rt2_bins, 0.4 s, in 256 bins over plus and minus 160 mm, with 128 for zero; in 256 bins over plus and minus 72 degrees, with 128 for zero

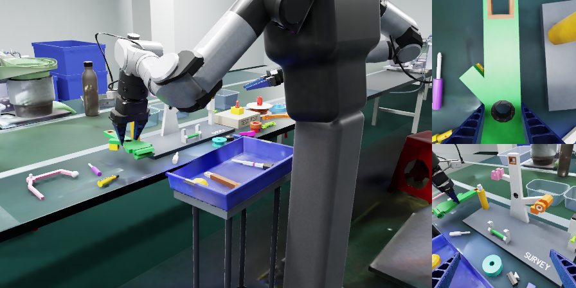R 302 -99 197, 67 69 -27, 69 -71 -12, 103. L 419 329 74, 29 1 -96, -6 -100 -3, 42. Camera -569 1004 473, 64 -69 -33, -73 -68 1

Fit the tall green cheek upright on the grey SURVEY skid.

0 105 169 160 149 120 132 0 128 128 128 128 128 128 255
